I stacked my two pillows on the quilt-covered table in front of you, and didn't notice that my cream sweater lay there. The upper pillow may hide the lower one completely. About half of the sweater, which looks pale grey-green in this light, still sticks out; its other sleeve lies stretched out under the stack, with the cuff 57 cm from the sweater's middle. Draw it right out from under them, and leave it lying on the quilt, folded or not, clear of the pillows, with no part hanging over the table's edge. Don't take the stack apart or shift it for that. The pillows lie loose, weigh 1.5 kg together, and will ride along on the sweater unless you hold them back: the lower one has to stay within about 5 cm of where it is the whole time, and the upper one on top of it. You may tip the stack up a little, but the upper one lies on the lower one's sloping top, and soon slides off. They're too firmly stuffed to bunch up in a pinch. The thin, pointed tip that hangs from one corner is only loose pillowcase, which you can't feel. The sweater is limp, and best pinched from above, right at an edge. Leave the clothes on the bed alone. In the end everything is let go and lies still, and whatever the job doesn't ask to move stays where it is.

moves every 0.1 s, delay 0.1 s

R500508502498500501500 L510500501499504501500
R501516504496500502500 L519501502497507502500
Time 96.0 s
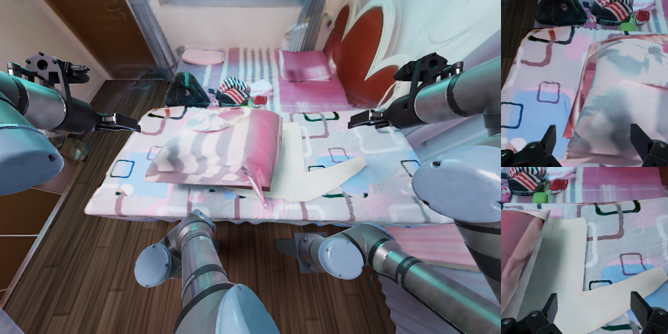C564 R591588334499588548600501501087 L407588327498588548600500503088

R502534509492500504488 L542501505494515503500
R503549513488500506488 L561502507491522505500
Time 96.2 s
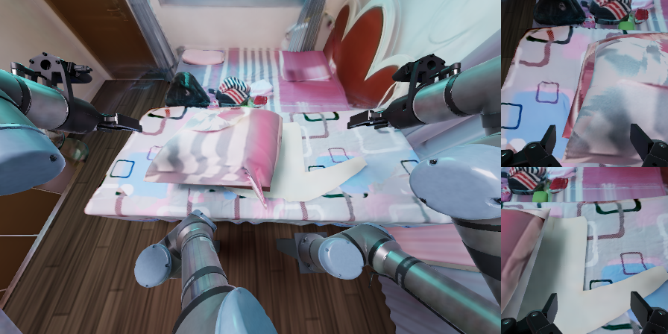C564 R591589334498589547600501501087 L408588327499588547600501501088

R504567517483500509478 L581502509489530507500
R505581520480501510478 L595502510487535508500
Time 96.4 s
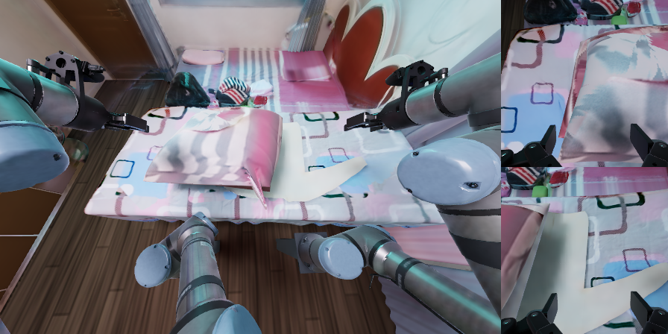C564 R591594336497590543600504501081 L415589328501590544600502492088

R506590522477501512478 L604503510486539509500
R506595524476501512480 L609503511485540509500
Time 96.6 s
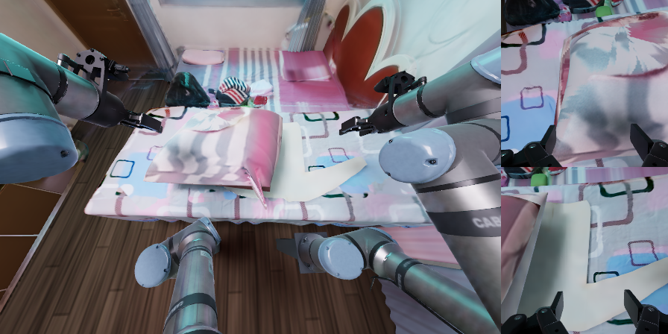C564 R592604338493593535600508500070 L426589330504592539597505478088

R506597524476501513478 L611503511484541509500
R506598524476501513479 L613503511484541509500
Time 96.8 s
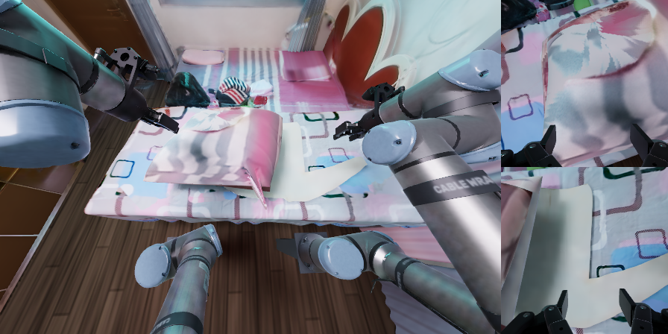C564 R592615341488596525599512499060 L439589331507594532592506462088

R504599523478501512483 L614503511484542510500
R502600523480501510483 L614503510484542510500
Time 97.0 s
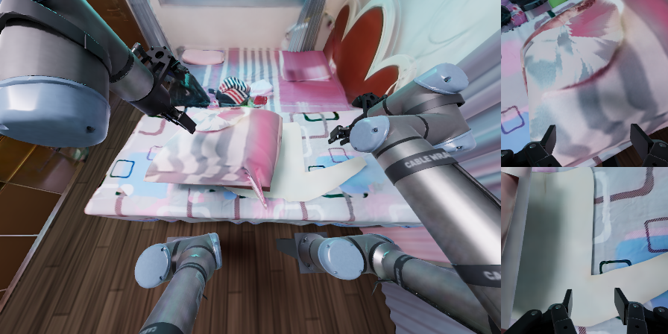C564 R593627344483597516598517497050 L452590333508597524584506446088

R499594520486500507493 L609503510485541509500
R496588517491500505494 L603503509486538509500
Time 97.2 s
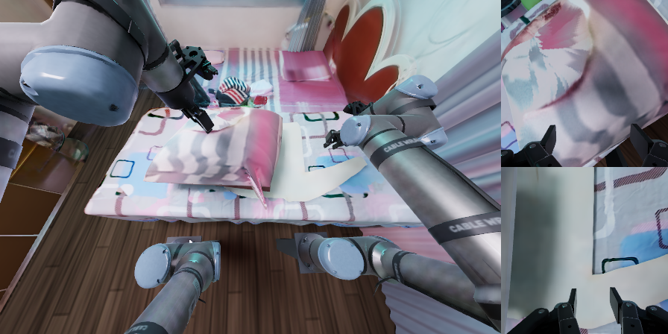C564 R593638347479597507598521495041 L465590334508598516573505432088

R495572513495500503500 L585503507488532507500
R495557509 L569503506491525506500
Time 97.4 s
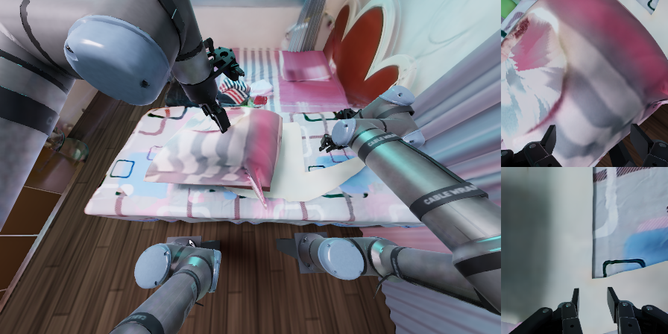C564 R593649349477597503597523494038 L478590335506599509561503421088

R496538506 L546502503494517504500
R497523503 L528501502496510503500
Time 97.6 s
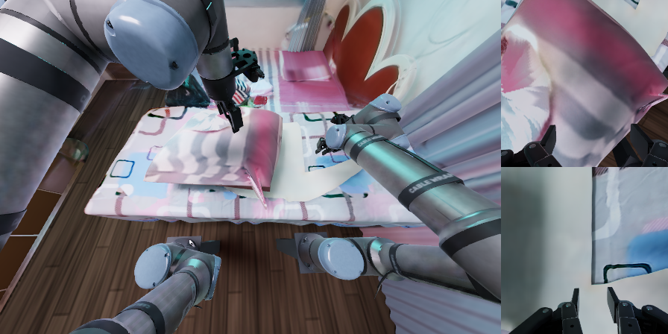C564 R592657350476597502597524493038 L487591336505600504551501414088

R498512502 L515501501498506501500
R499506501 L507500500499503501500
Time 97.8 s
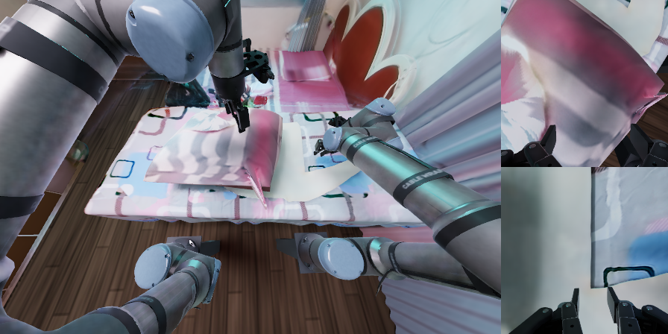C564 R592660351476597501597524493038 L491591336503600502547500412088

R499503500 L504500500
hold
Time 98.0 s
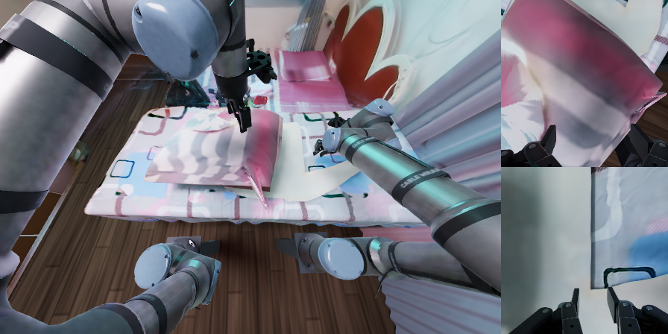C564 R592661351476597501597524493038 L492591336503600502546500411088

hold
hold
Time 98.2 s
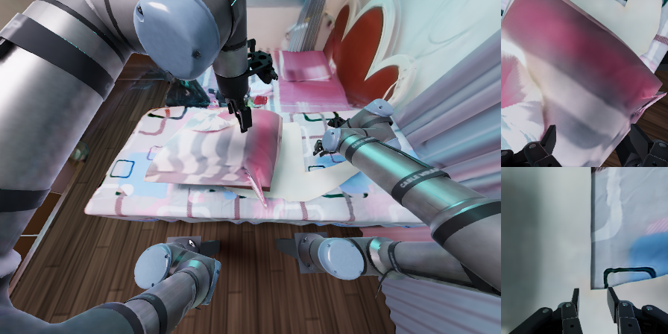C564 R592661351476597501597524493038 L492591336503600502545500411088

hold
hold
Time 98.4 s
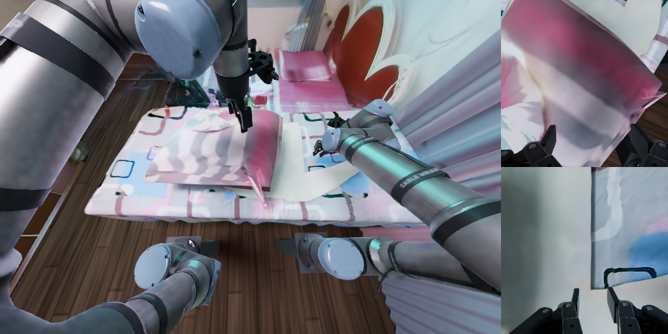C564 R592661351476597501597524493038 L492591336503600502545500411088

hold
R498508501 L507504501500502500500
R496516501 L516508502500505501500
R492532501 L528514504499509502500
R489546501 L537518505499513503500
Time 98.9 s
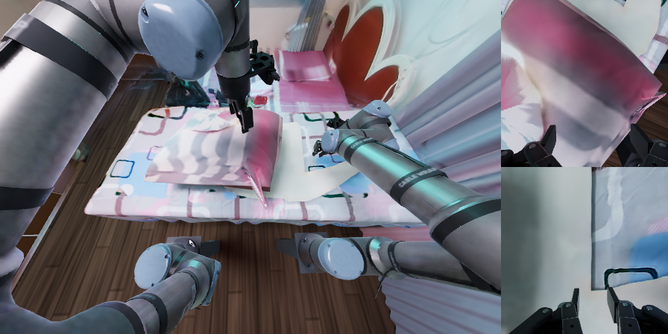C564 R591663351476597501597524493038 L494592336502600501544500410088

R486557501 L544521506499515504500
R484564502 L547523507500516504500
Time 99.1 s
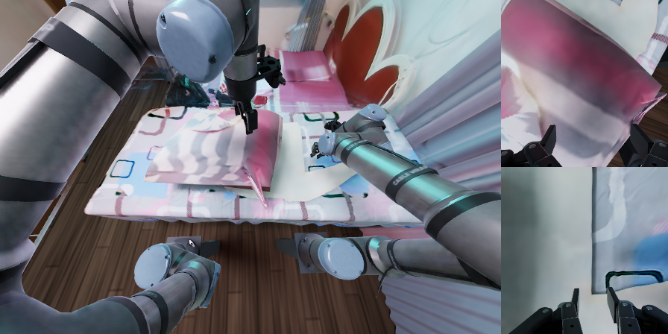C564 R590668351476597501597524493038 L498594337501600501539500408088

R485561501 L550524507500517505500
R486556501 L550525507500517505500
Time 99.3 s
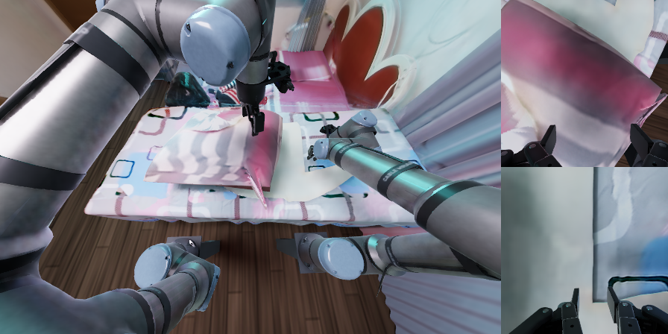C564 R588675352476597501597525493038 L503596338500600500533501406088

R489546501 L551525507500517505500
R491537500 L551525507499517505500
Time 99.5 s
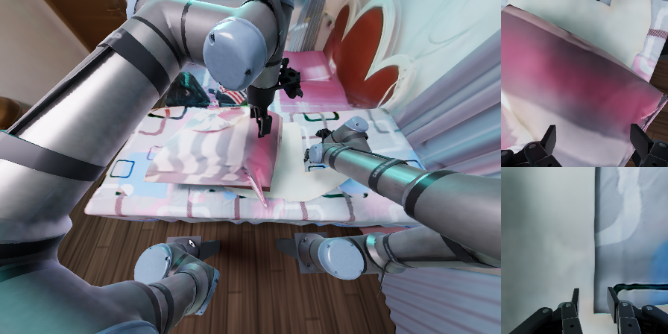C564 R586682352475597501597525493038 L509599339497600500526501404088

R494525500500501500462 L551525507499517504500
R496515500500501500462 L551525507499517504500
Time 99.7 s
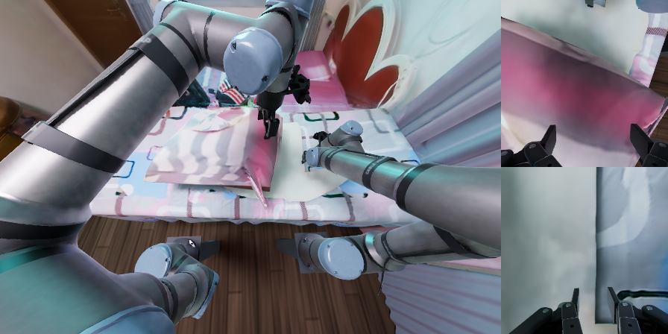C564 R585687352475597501597525493038 L515602339495600500519501402088

R498508500500501500462 L551525507499517504500
R499504500 L551526507500517505500
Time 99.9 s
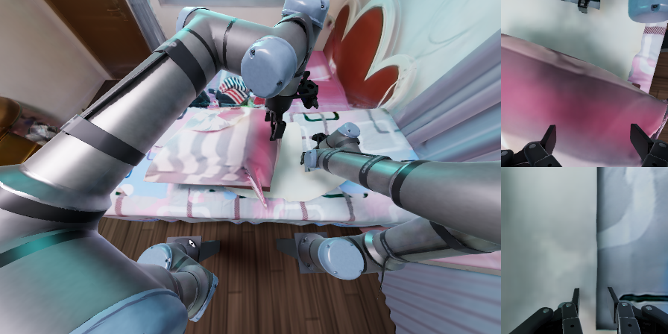C564 R584689352475597501597525493029 L521605340494600500512501401088

R500502500500500499478 L549528507500518505500
R501501500500500499490 L548531506500518505500
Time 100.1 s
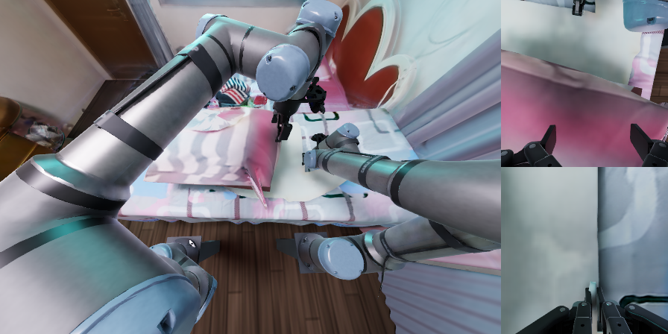C564 R584689352475597502597525492010 L527608341492600500505501400088

R501499500500500504490 L544535506499519505500
R500498500501500508490 L541539506499519505500
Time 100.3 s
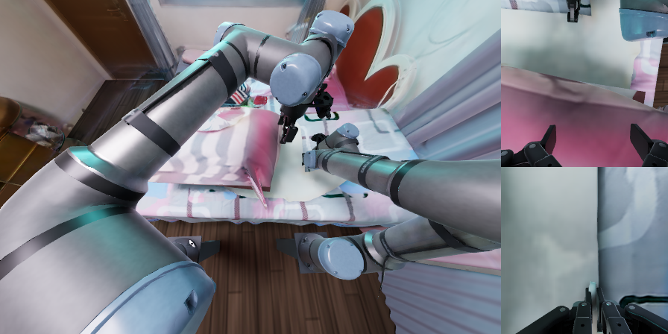C564 R584690352476597502597524492009 L533612342490599501498501400088

R500495500502500518490 L536549505500515509500
R499492500502500527490 L532559505501510512500
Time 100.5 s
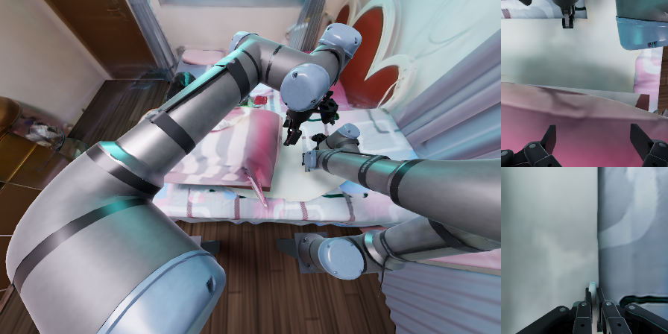C564 R584690352473596502596527492009 L538616342488599501490500401088

R499490501503500534490 L522570504502506515500
R499488501503500538490 L515578504503503517500
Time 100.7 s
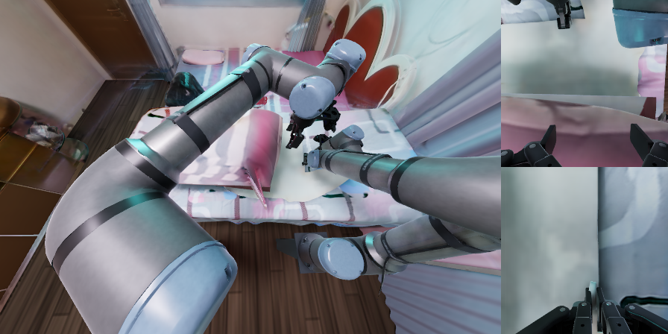C564 R584689351464593502593536493009 L542623343483599502485500401088

R499488502503500534490 L506583503503501517500
R500488502503500529490 L500588502503500518500
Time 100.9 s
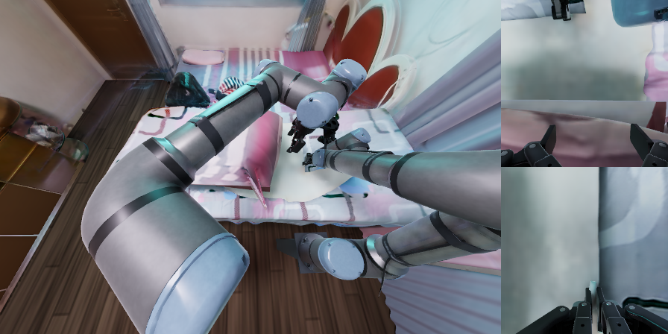C564 R584688351450587503586550493009 L544632344477597504483500401088

R500491502502500520490 L492587502503500518500
R501493502502500512490 L486586502503500518500
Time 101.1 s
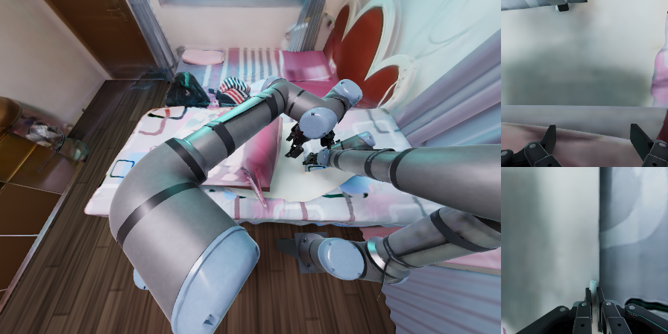C564 R584687351440580504579561494009 L544642344469595505483500401088

R501495502501501507490 L478583503503500519500
R501497502501501503490 L472579504503500519500
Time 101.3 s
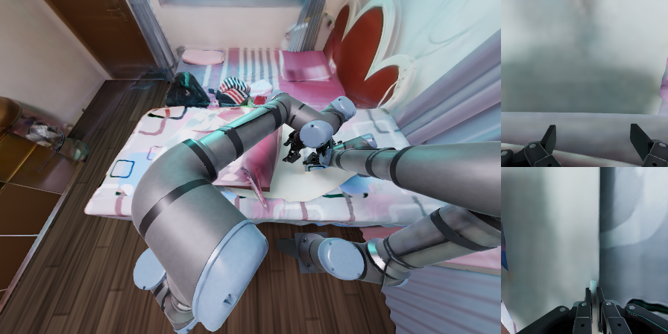C564 R584686351435576504575565494009 L543652344462592506483500401088

R501498502 L470570504503500518500
R501498502 L469561504503500516500
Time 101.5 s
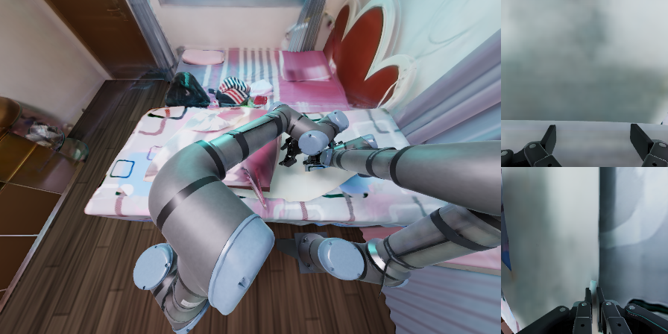C564 R584686351434575504574567494009 L540662345455589507483500401088

R501498502 L472548504502500512500
L474537503501500507500
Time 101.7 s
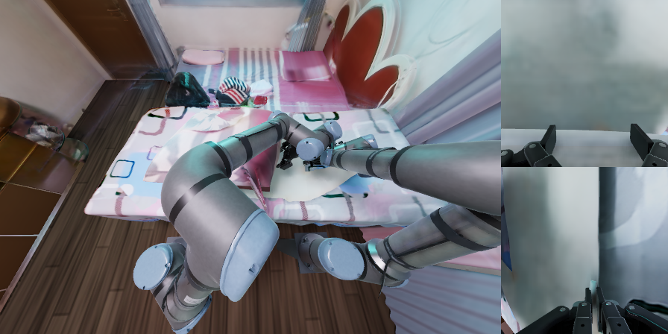C564 R584686352433574505574567494009 L536669345449586509483500401088

L481525502501500504500
L487515502
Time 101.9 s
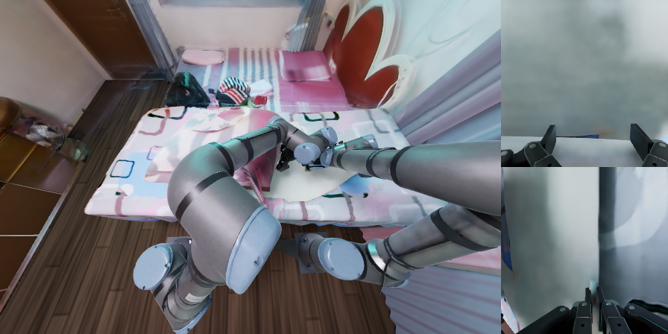C564 R584686352433574505574567494009 L533674346446584509483500401088

L493509501
L496505501
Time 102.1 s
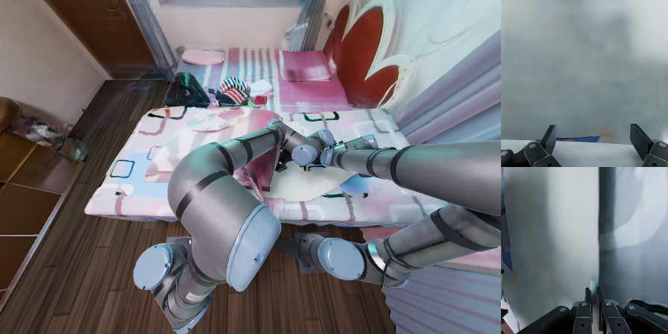C564 R584686352433574505574567494009 L532676346445583510483500401088

L498503500
L498502500
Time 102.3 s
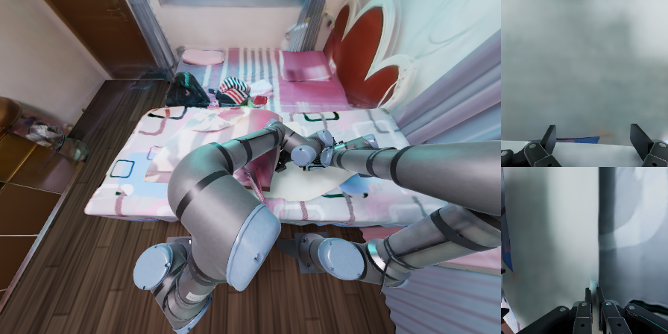C564 R584686352433574505574567494009 L531677346445583510483500401088

hold
hold
